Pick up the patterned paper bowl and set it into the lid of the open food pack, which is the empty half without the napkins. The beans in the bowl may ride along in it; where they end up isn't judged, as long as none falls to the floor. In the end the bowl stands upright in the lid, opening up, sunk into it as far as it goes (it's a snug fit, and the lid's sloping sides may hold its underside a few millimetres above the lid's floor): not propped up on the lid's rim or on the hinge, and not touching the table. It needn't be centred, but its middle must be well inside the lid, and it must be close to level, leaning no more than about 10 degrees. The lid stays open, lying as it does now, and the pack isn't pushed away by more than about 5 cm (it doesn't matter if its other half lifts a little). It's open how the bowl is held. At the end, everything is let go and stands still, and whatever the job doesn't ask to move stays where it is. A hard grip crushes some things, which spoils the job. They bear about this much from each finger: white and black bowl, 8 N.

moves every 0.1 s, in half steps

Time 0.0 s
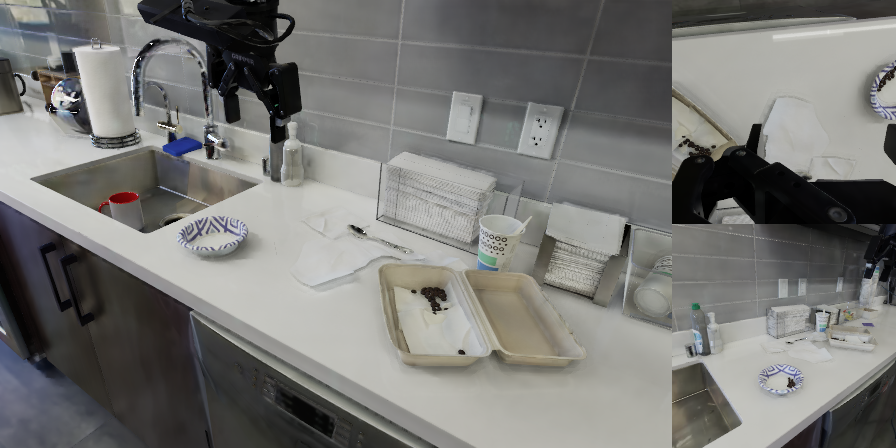C528 R471546398500599516423490563089e391476298

R496506511503500503460
R492510520506500506460
R483536547518500516460
R478558571526500525462
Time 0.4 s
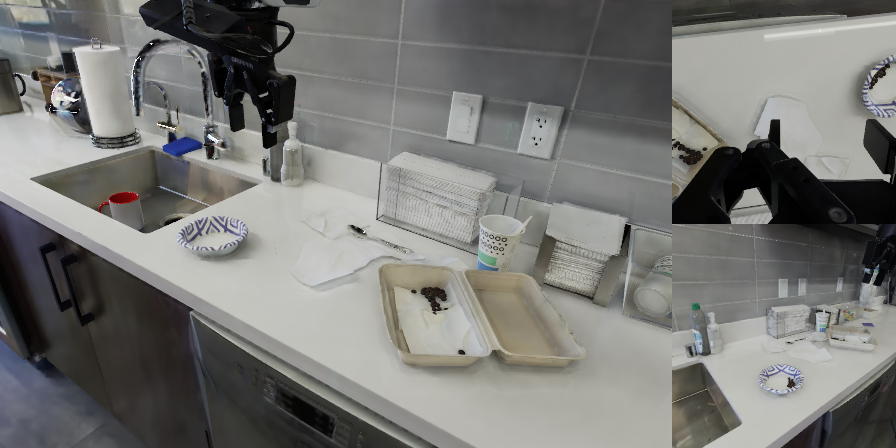C528 R469548401496598520424484563059e392476299

R477600587537500535472
R481634595544502541483
R483660593547502544493
R487674588547502544500
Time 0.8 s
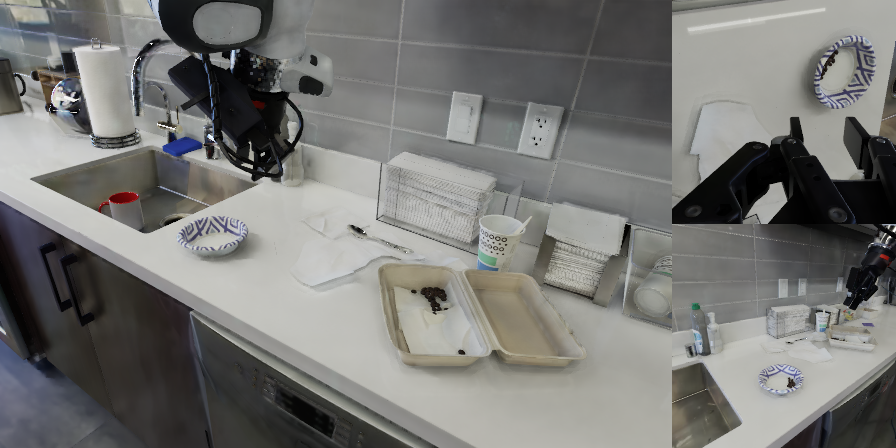C528 R464567415475588541432454557037e400476307

R486678586546502542500
R488678586544502539500
R482672591540502533500
R478668598537502530500
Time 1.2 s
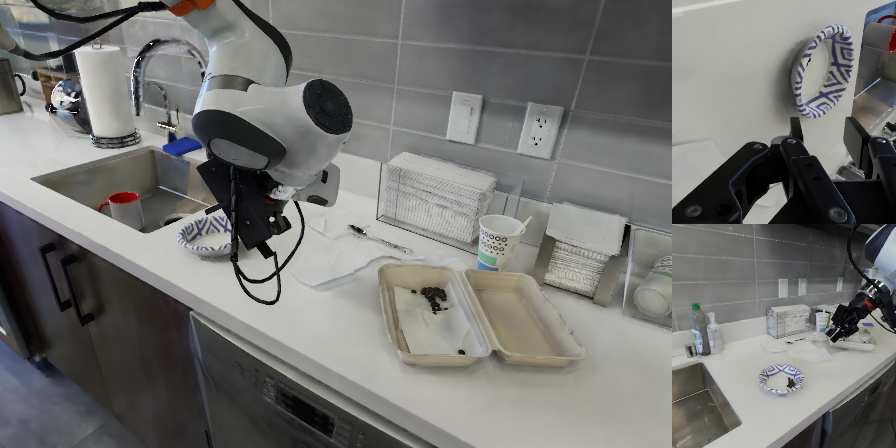C528 R459593426458569560446428544037e411479325

R472640596530500524500
R472614596526500519500
R481576582517498512500
R487544567513498506500
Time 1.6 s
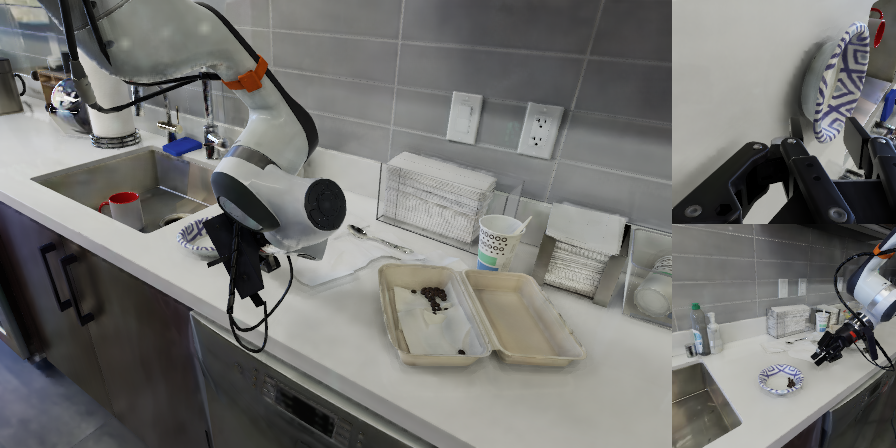C528 R454611436452558566454419537037e420487342

R498516546510498503500
R505498531508500500500
R507490519506500500500
R506488514506500500500
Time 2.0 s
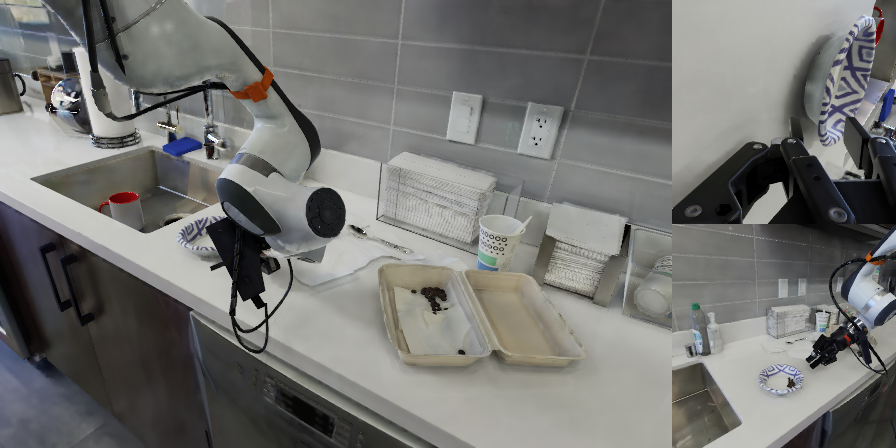C528 R453614440451556567455418536037e422490346

R505490512
R505490512
R503494509
R505496506
